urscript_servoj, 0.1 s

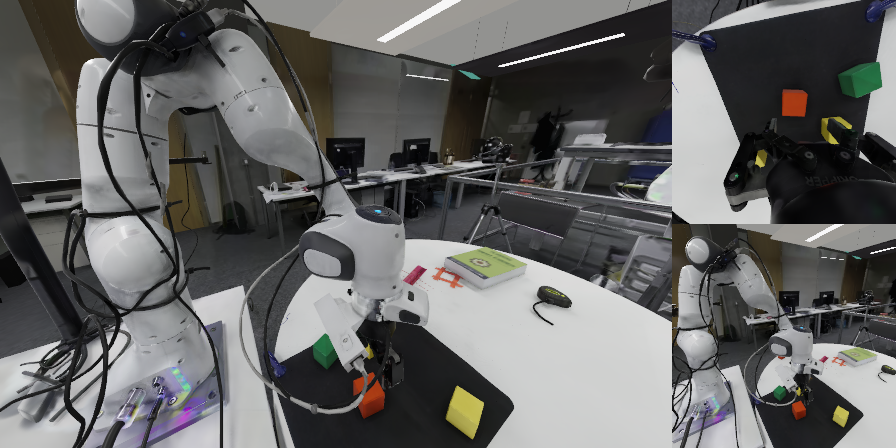R joints 23 14 -53 -146 27 153 -49, 376 -251 94, 1 -1 -100, 8 100 0, 87. Camera 174 -492 540, 42 83 -37, 88 -46 -3
servoj([0.4007, 0.2447, -0.9181, -2.5561, 0.4718, 2.6748, -0.8568])
rq_move(0)

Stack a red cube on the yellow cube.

servoj([0.3597, 0.2745, -0.8832, -2.5617, 0.5195, 2.6801, -0.9011])
